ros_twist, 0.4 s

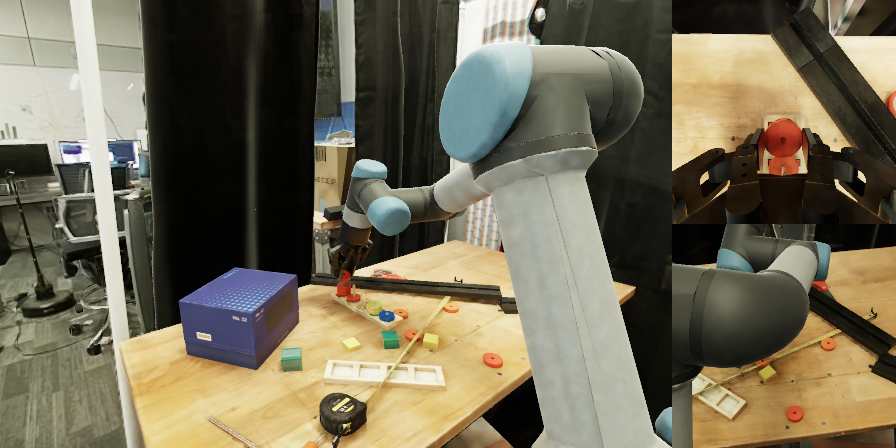R 699 -160 84, 34 -3 -94, -11 -99 0, 34. Camera 52 474 444, 71 -66 -25, -69 -73 -3

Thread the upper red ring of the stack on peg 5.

twist: {linear: {x: 0.002, y: 0.000, z: -0.007}, angular: {x: 0.00, y: 0.01, z: 0.00}}
gripper: {position: 0.017}
